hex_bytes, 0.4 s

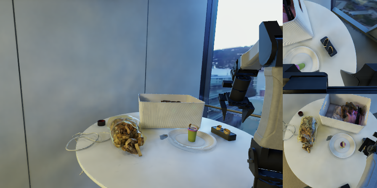R 425 210 676, 10 90 43, 97 0 -24, 74. Camera 336, 0 16 99, 100 -3 0

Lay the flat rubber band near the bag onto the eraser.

7FD8077FF800800800013
